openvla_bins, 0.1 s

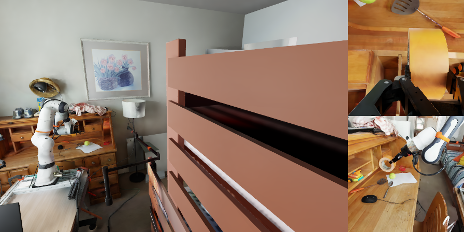R -1238 183 2179, -28 42 87, -92 13 -36, 48. Camera 1016, 0 -96 -28

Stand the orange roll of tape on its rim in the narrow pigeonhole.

128 128 128 128 128 128 25
